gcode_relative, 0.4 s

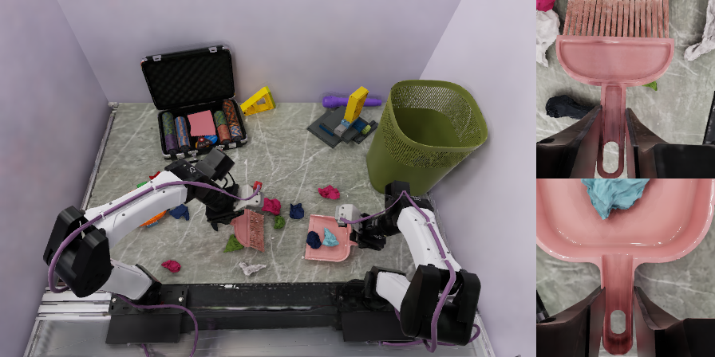R 151 -286 59, 11 44 -89, 98 -20 2, 26. L 198 92 122, 0 -48 -88, -100 -1 1, 22. Camera -180 9 947, 52 -3 -85, -2 -100 3

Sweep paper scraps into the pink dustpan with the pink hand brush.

T1 G91 G1 X-0.7 Y0.8 Z-1.6 A0.0 B0.2 C0.3 S0.0
T2 G91 G1 X4.2 Y-38.7 Z-1.4 A1.2 B1.2 C-6.7 S0.0
